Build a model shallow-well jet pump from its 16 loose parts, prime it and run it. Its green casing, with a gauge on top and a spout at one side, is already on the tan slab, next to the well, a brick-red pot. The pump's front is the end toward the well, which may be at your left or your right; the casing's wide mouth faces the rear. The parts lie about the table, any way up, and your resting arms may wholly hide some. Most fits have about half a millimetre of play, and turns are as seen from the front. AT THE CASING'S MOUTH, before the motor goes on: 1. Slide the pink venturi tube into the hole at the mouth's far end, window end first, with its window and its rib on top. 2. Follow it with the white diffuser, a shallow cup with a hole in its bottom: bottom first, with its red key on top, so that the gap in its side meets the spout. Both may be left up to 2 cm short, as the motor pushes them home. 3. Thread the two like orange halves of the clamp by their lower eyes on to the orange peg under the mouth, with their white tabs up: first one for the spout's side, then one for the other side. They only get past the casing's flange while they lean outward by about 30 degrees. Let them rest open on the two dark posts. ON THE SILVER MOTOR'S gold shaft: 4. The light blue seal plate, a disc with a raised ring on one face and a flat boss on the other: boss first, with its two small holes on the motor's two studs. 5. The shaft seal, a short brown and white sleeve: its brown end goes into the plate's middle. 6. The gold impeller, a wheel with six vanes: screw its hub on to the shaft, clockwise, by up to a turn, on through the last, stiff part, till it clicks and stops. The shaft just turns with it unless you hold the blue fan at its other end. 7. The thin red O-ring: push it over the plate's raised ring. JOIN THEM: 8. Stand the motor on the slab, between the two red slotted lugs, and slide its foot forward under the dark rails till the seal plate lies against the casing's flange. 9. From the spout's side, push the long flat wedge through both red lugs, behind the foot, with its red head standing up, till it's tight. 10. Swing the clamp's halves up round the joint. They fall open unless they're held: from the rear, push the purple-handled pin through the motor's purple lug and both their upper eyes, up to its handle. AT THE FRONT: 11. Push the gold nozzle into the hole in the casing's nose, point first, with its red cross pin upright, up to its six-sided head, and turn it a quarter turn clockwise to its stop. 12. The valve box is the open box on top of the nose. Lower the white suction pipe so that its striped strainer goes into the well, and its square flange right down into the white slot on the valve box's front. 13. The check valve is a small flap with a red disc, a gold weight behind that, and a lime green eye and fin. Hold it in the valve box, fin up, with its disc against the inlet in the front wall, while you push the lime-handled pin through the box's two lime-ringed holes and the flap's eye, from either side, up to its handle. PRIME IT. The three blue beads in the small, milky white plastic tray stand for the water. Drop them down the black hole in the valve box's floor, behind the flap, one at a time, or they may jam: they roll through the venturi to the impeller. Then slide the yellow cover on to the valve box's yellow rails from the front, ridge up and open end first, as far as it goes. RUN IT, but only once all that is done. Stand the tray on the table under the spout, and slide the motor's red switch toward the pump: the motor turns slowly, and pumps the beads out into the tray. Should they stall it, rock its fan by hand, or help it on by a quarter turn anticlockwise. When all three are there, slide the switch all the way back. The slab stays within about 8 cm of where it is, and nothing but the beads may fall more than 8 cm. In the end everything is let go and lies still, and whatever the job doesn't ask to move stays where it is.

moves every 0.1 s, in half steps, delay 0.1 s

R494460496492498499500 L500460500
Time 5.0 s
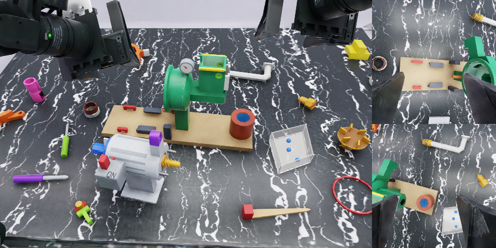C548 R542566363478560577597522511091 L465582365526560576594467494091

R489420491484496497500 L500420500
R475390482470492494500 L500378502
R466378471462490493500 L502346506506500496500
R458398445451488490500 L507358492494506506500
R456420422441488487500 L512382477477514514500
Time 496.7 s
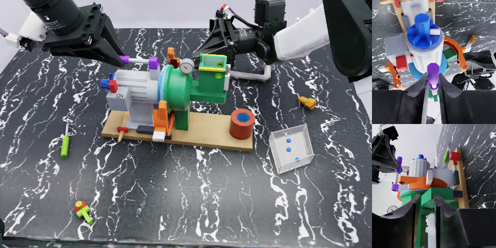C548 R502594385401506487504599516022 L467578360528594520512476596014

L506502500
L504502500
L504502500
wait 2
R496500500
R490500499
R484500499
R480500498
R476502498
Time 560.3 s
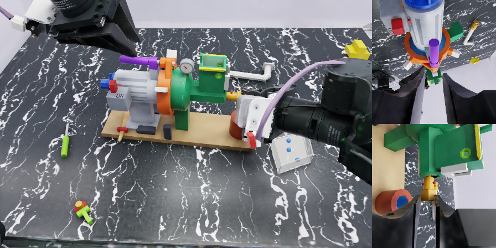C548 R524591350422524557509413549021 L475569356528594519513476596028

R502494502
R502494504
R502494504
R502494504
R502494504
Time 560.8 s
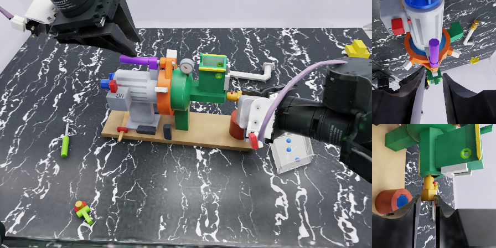C548 R525591350422524557509413548021 L475569356528594519513476596028

R502494504
R502494504
R502494502
R502494502
R502494502
R502496502
R500496502
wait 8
R500498500
R500498502
R500498502500502498490
hold
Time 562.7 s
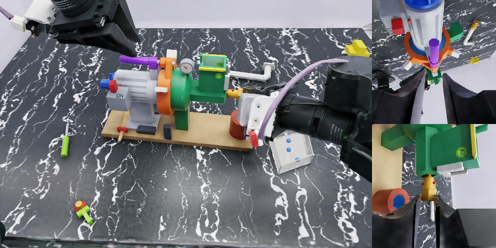C548 R525590350422523558509412547021 L475569356528594519513476596028

R500500500
R498504498
R492504497496498498490
R492504497
R490504497
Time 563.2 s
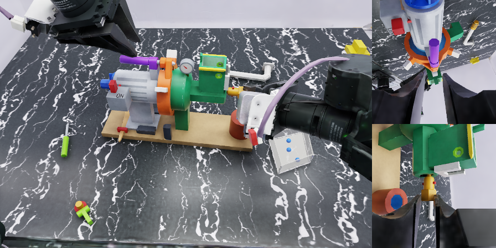C548 R525589351422523559510412547021 L475569356528594519513476596028

R488504497
R488504499
R486504499
R486504499
R486504501
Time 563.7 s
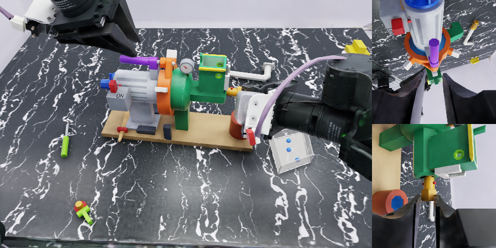C548 R524589351423524559509412547021 L475569356528594519513476596028

R484502501
R482502503
R480502500
R480502500
R480500500
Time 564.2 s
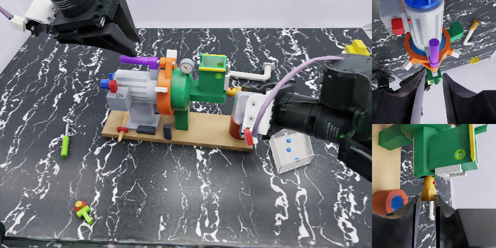C548 R524590351424524560509412547021 L475569356528594519513476596028

R482502501
R482500501
R482500501
R482502501
R482500501
R482500501
R482500501
R482500501
R482500501
R482500501
R482500501
R484502501
R488502501498498502490
R490504501
R492506501
R492506499496498502490
R494508500
R496508500494500502490
R496510498494500500490
R496510498494500500490
R496510498494500500490
R496510498494498500490
R496510498494498500490
R496510498494498500490
R496510500
R496508500
R498508500
R498508500
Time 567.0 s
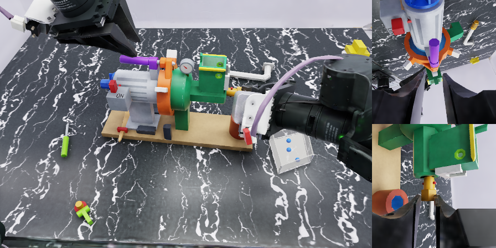C548 R524590351424524560510413547021 L475569356528594519513476596028

R496508500
R496508500
R498508500
R496508500
R498508498
R500508498
R502508498
R502508496494500500490
R504508496
R504508494
R506506496
R504506494
R502504494
R502502494
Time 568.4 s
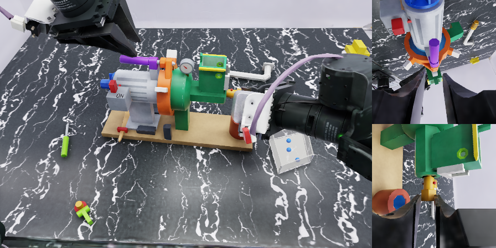C548 R524591351424526560509413549021 L475569356528594519513476596028

R502502494
R502502494
R502502494
R502502496
R502504498
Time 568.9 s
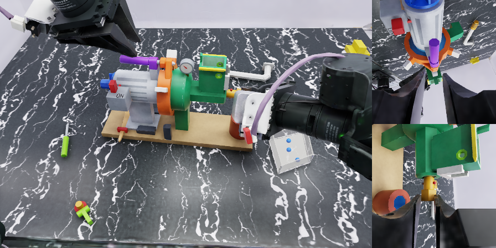C548 R524590350423525559509413549021 L475569356528594519513476596028

R504506498
R502506498
R502506498
R502506498
R502506498
R500506496
R498508496
R498508496
R498508498
R496508498
R496506498498502500490
R494506500
R494506502
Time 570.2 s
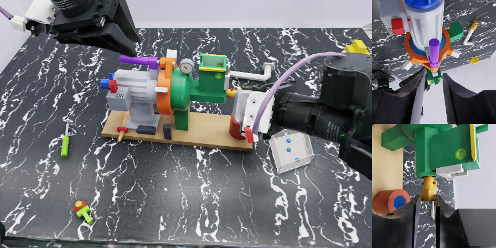C548 R524590350423525559510414550021 L475569356528594520513476596028

R492506501
R490504501
R488504501
R488504503
R488504503
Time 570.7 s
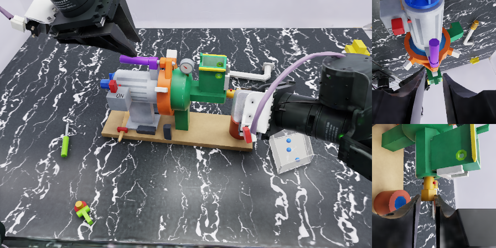C548 R524590350424526559510414550021 L475569356528594520513476596028

R488502505
R488500505
R485500507
R487502507
R487502507
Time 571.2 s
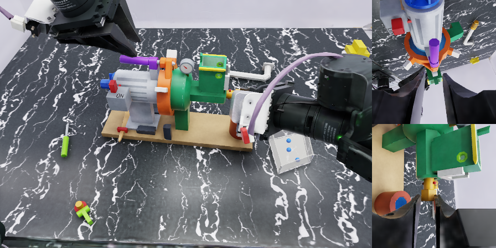C548 R523590350424525560510414550021 L475569356528594520513476596028

R488502505
R490502505
R492502505
R496502504
hold
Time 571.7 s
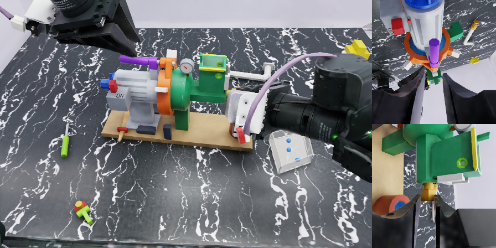C548 R521590350423525559510414550021 L475569356528594520513476596028

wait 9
R500502502
R498502502
R496502502
R494502502
R494500502
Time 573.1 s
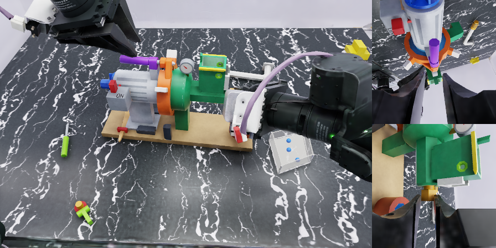C548 R520590351423526559510414550021 L475569356528594520513476596028

R492500501
R492500501500498500490
R492500501
R492500499
R492500499
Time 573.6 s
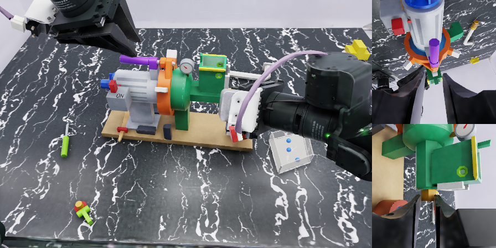C548 R519590351424526559510414550021 L475569356528594520513476596028

R492500501
R492500501
R492500501
R492500499
R492500501
R492500501
R492500501
R492500499
R492500501
R492500499
R492500499
R492500501
R492500499
R494500502496498500490
R496500504492498501490
R496500504488498501490
R496500504484498503490
R494498502480498504490
R494498502478496504490
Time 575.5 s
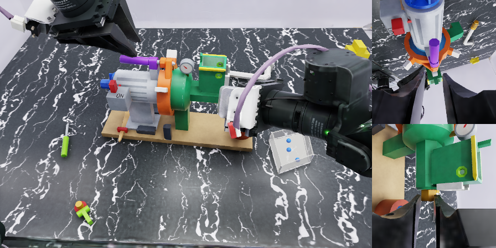C548 R519590351424529559510416554021 L475569356528594520513476596028

R494500502477496506490
R494500502477496506490
R494500502477496506490
R494500502477496506490
R494500502475496506490
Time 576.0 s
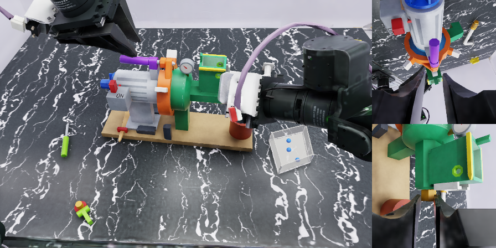C548 R519590351424535555511424564021 L475569356528594520513476596028

R494500502475496506490
R494500502475496506490
R494500502475496506490
R494500502475496508490
R496500502475496508490
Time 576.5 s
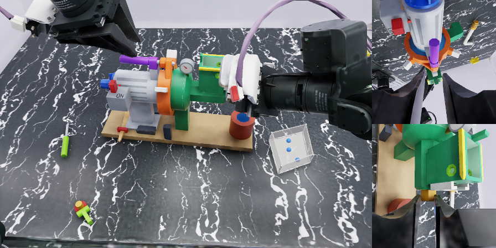C548 R519590351424541550513434574021 L475569356528594520513476596028

R496500502475496508490
R496500502475496508490
R496500502475496508490
R496500502475496508490
R496500502483496507490
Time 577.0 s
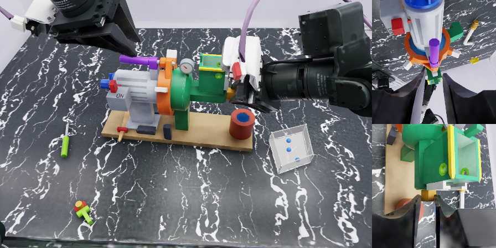C548 R519590351423546544514445582021 L475569356528594520513476596028

R494500500490496505490
R494500500496496504490
R496500500498496504490
R496500500500496504490
R496500500500496504490
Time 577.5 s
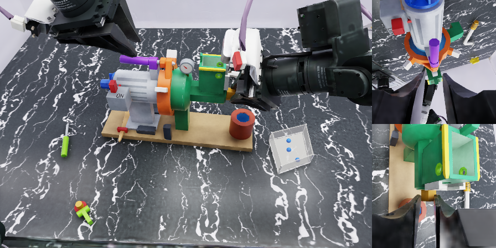C548 R519590351423548541515450585021 L475569356528594520513476596028

R496500500500496504490
R494500500
R496500500
R496500500
R494500500
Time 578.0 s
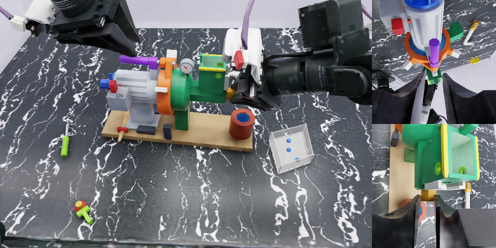C548 R519590352422547541515451586021 L475569356528594520513476596028

R494500500
R496500500
R496500500494498504490
R498500500484496505490
R498500502475496506490
R498500502471498506490
R498500500469498506490
R498500500469498506490
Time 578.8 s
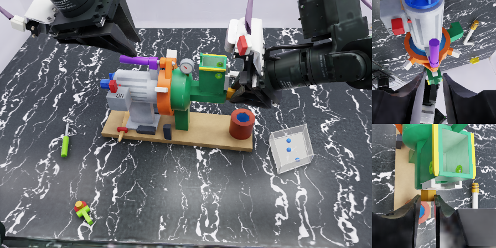C548 R519590352420550533516464592021 L475569356528594520513476596028

R498500502469498506490
R498500500469498506490
R498500500470498504490
R498500500470498504490
R498500500469498506490
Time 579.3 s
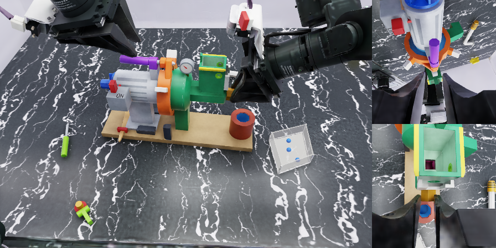C548 R519589352419554522517485597021 L475569356528594520513476596028

R500500500471498506490
R500500500471498506490
R498500500471498506490
R498500500471498506490
R498502500471498506490
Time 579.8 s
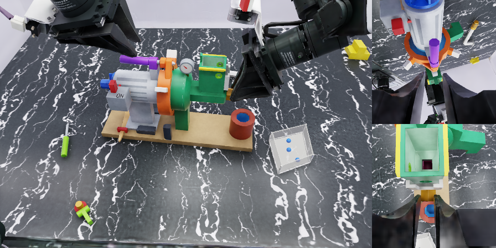C548 R520589352417555511517506598021 L475569356528594520513476596028

R500500500471498506490
R498500500471498506490
R498500500471498506490
R498500500471498506490
R498500500473498506490
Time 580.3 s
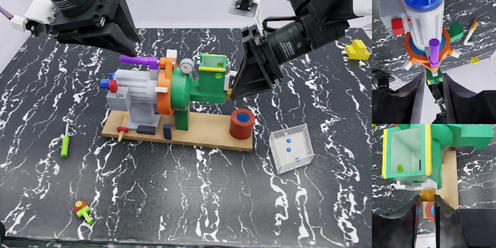C548 R520590353415553500516526595021 L475569356528594520513476596028

R498500500474498504490
R498500500476498504490
R498502500473498506490
R498502498475498506490
R500502500475498506490
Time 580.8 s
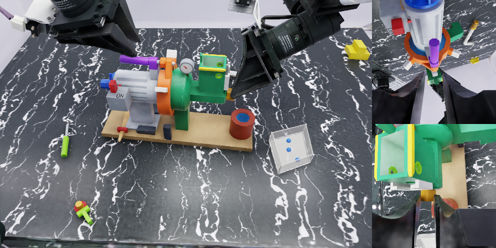C548 R520590353414551491516542589021 L475569356528594520513476596028

R498500498477496506490
R498500498477496506490
R500500498477498506490
R498500498477498506490
R500502498475498508490
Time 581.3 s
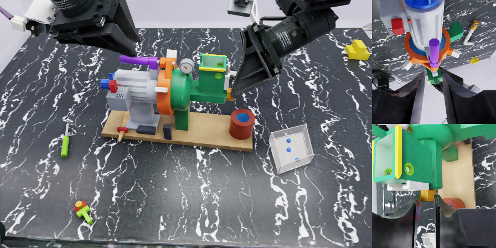C548 R520590353414548483515555582021 L475569356528594520513476596028

R500500498473500510490
R500500498479500510490
R500500498487502509490
R498498498491502507490
R500498498494502506490
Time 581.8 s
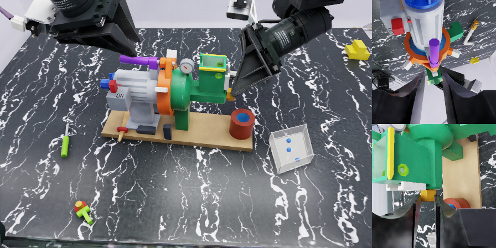C548 R520590353413545478513563576022 L475569356528594520513476596028

R500498498494502506490
R500498498494502506514
R500498498494502506509
R498498498496502506520
R496492496500500504510
R496486496506498504508
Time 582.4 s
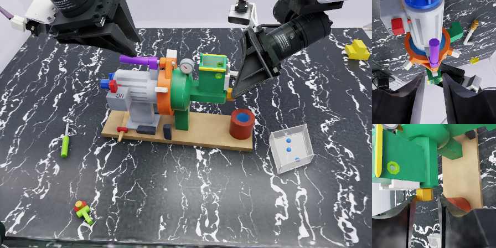C548 R520592354412543478514567573041 L475569356528594520513476596028

R496486494
R497488492
R498488494
R514484497
R526480500
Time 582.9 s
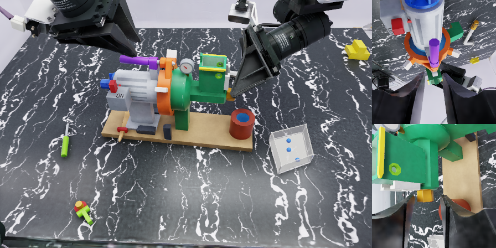C548 R520591354412542478513567573041 L475569356528594520513476596028

R534476503
R528476506
R523478508
R520484504
R520486504
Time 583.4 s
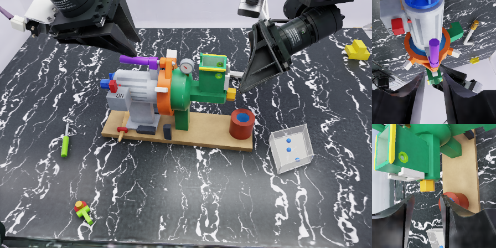C548 R524588354411541478512565575041 L475569356528594520513476596028

R524490506
R524496506
R524498506494500496500
R518504505494500496500
R514508503492500495500
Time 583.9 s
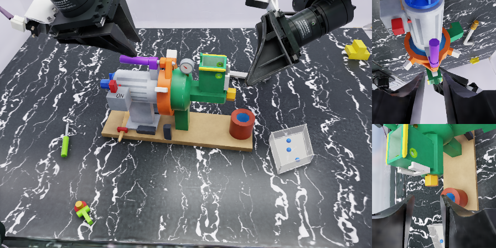C548 R527584355411541480512563576041 L475569356528594520513476596028

R510512503492498495500
R508512503492498495500
R508514505494500496500
R508514503494500496500
R508512503494500496500
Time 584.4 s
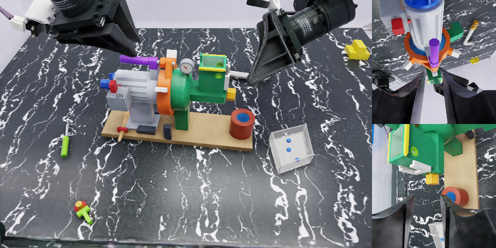C548 R527584355411541479511564576041 L475569356528594520513476596028

R506510502
R504506502
R504504498
hold
hold
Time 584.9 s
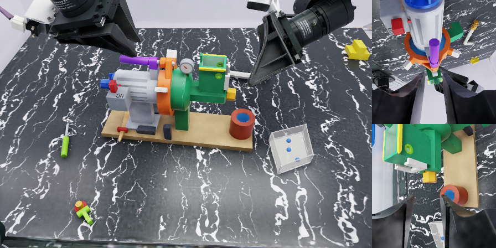C548 R528586355412541478512566574041 L475569356528594520513476596028

hold
hold
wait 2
R505506516492512499500
R511514533482526497500
R514520545474538494500
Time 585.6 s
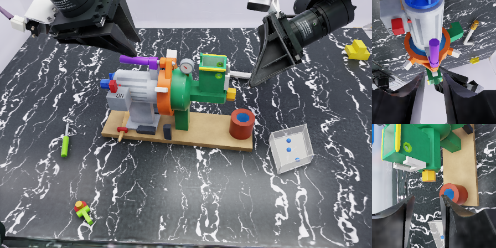C548 R529586357412542479515567573041 L475569356528594520513476596028

R516526549468544493500
R513526543464546495500
R511518543464546495500
R510510545466548495500
R510502547470548496500
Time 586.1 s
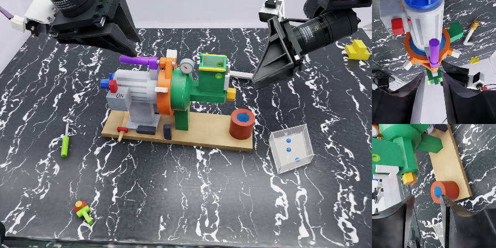C548 R533593364410544493535580548041 L475569356528594520513476596028

R510496545472548494500
R510492545474548494500
R510492545474550494500
R512494545472550494500
R512494545472550494500
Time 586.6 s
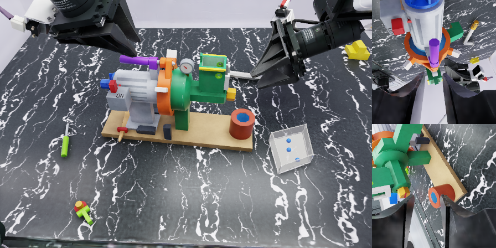C548 R535596370413549507549585519041 L475569356528594520513476596028

R512494547474550494500
R513494543475550492500
R513494541475550492500
R513492543475552492500
R515492541474552494500
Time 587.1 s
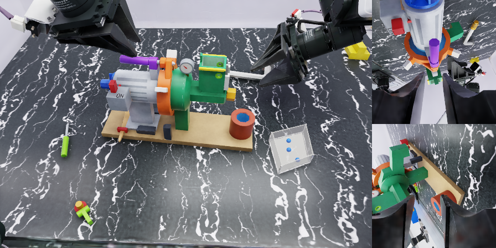C548 R537598377420557519555582487041 L475569356528594520513476596028

R515494541474552494495
R513494539474552494495
R511494539475552492500
R509494537475550492500
R509494537475550492500
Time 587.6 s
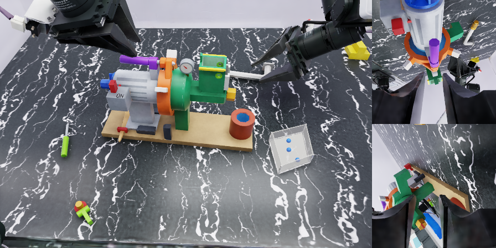C548 R540601382430566527552573456037 L475569356528594520513476596028

R509494537475550492500
R509492539475552492500
R509492541475552492500
R507492543475552492500
R505494542473552492500
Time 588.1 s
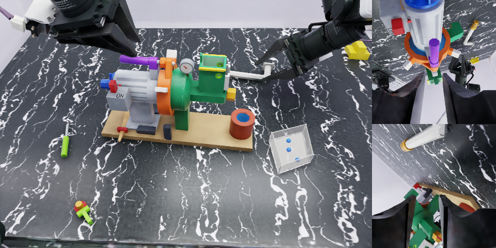C548 R544603387443575532539559430037 L475569356528594520513476596028

R501502538471550492500
R499510536469550491500
R499522532466550493500
R502530528462552493500
R502532526462552493500
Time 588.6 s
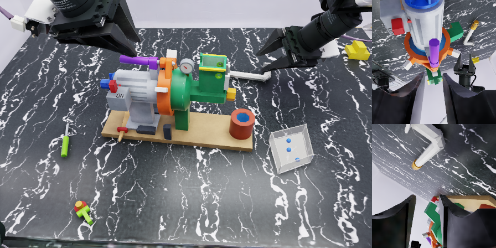C548 R545603393455584531520544412037 L475569356528594520513476596028

R500530526465552491500
R498530524465552491500
R496530520469548491500
R497528516473540492500
R497528510477534492500
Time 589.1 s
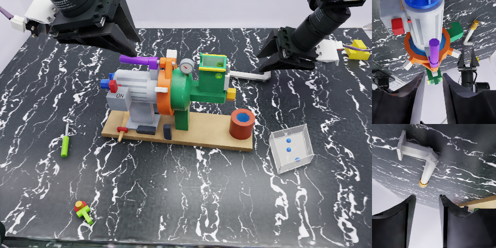C548 R546607396465590525500527404037 L475569356528594520513476596028

R495526510480530494500
R491526509482528495500
R489526509482528495500
R489522507486522495500
R492516505490516495500
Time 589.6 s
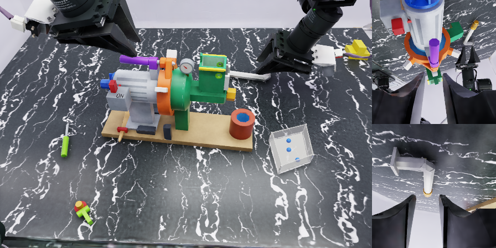C548 R546611398471594518484514402037 L475569356528594520513476596028

R492512503494510496500
R492508505498508496500
R491508507500506496500
R492508505
R490508505
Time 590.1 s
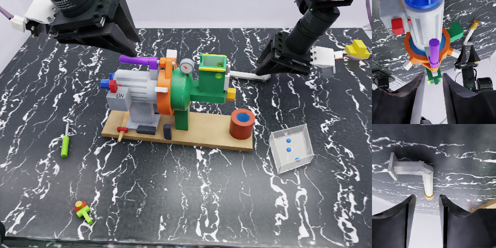C548 R546612397473595517480512403037 L475569356528594520513476596028

R494506506
R500504506
R502500506
R502498506
R502498504
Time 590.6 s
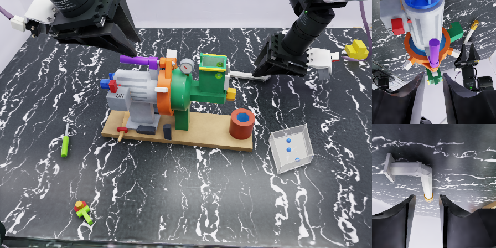C548 R545613398474595517480512403037 L475569356528594520513476596028

hold
hold
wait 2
R498508500
R496516502
R494524504
